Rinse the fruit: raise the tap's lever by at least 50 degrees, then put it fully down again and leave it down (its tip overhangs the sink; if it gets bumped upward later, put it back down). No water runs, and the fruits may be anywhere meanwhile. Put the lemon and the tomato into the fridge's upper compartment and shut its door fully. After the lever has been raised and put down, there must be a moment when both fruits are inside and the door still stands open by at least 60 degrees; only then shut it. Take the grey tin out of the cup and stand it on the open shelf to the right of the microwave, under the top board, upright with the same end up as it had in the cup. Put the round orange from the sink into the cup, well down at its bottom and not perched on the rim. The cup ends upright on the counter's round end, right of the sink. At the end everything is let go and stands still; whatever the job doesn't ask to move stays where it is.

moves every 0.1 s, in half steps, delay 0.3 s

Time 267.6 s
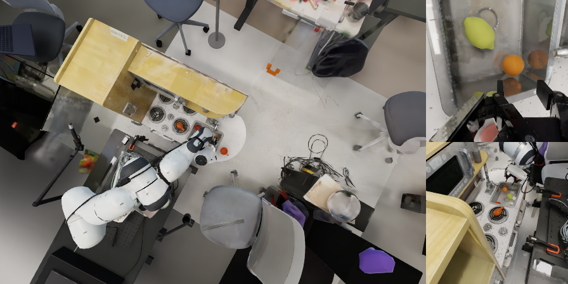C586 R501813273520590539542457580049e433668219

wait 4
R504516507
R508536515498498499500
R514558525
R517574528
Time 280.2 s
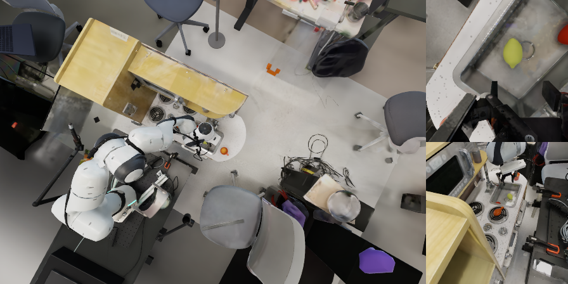C586 R489806276499600492478508597062e409663246

R488514497493488504500
R490516493493490504500
R490516491493490504500
R492516493493490504500
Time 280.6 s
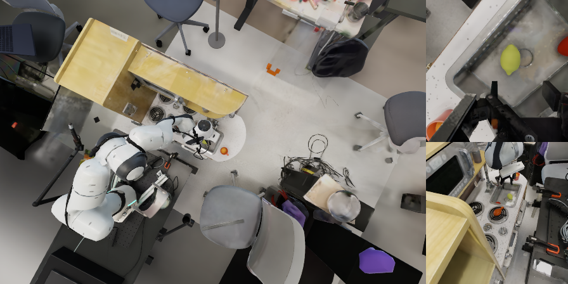C586 R487810278498599489471510595062e409666247

R492514493493490504500
R492510493495490503500
R492504493495492503500
R493500494495492503500
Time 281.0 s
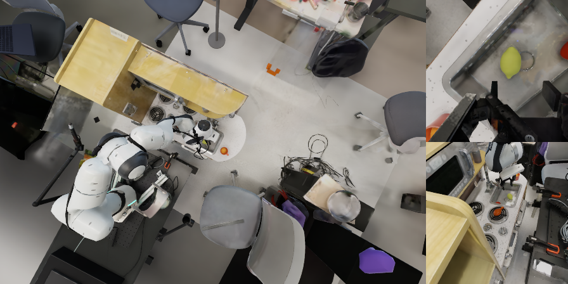C586 R486813277498599488470511595062e409668247

R495496494495494503500
R495494494495494503500
R495494494495494503500
R496494493495494503500
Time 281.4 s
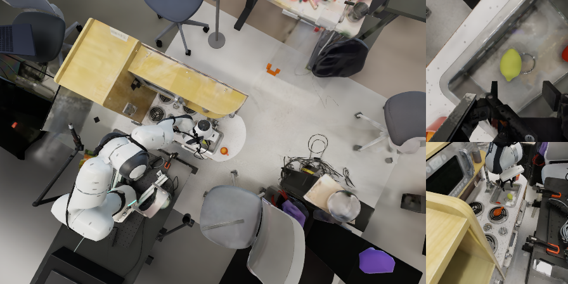C586 R486814277497599488469511594062e409669248

R496496493495494503500
R496496493
R497496495
R499496496
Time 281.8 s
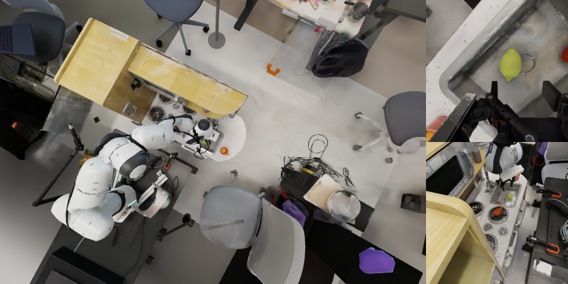C586 R486814277497599487467512594062e409669248

R501494496
R501496498
hold
hold
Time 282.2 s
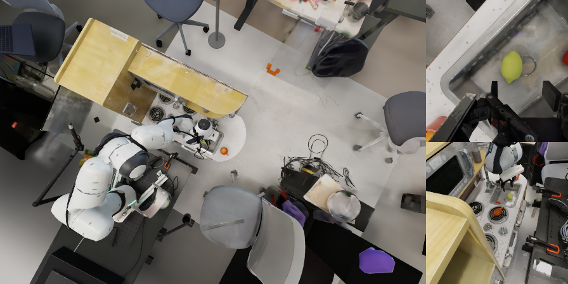C586 R485814277496599486466512593062e409669248

hold
hold
hold
hold
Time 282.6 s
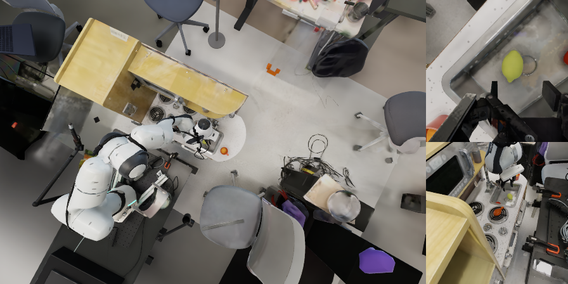C586 R485814276497599485466513593062e409670248

R497522495
R496546493
R495568490
R497582491
R502584499
R508566509507502498500
R511558512509504497500
R513548514509506497500
